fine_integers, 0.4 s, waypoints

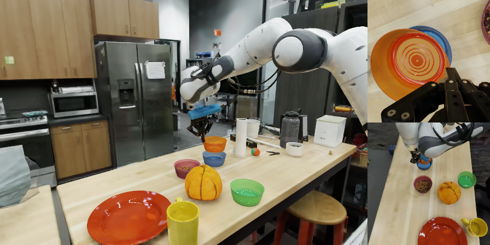R 686 -3 131, -8 -19 -98, 35 91 -21, 2. Camera -49 645 463, 78 -57 -24, -59 -81 -2
68590,-342,13061,-5670,-30302,3138,184

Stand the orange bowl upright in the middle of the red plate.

70137,14365,12822,-5736,-30324,3199,29
